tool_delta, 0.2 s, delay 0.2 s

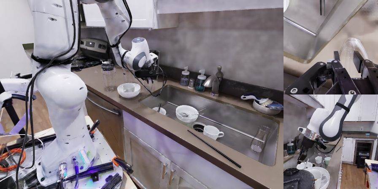R 57 386 928, 22 88 41, -97 14 21, 30. Camera 480, -1 47 88, 100 1 0

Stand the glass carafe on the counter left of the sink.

R550439472512496517540
